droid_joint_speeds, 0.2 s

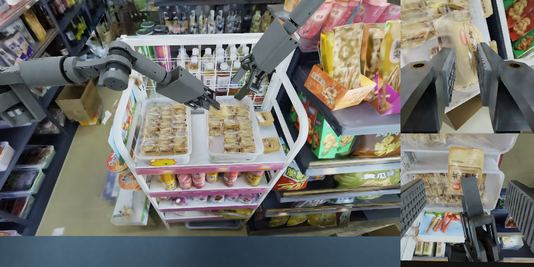R joints -8 51 27 -82 109 71 142, 524 -114 293, -1 49 -87, -100 -3 -1, 67. L joints 13 76 -26 -96 -61 54 -87, 521 -47 223, 24 -65 -72, -23 -76 61, 17. Torso joints 372. Base. Head 0 52. Camera 56 -6 666, 62 0 -79, 0 -100 0

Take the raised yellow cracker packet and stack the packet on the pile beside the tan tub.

[-0.05, 0.14, 0.00, 0.07, -0.04, -0.07, -0.01, 0.14, 0.39, 0.19, -0.39, -0.36, 0.88, 0.49, -1.32, 0.83, 0.000, 0.000, 0.000, 0.00, 0.00, 0.00]
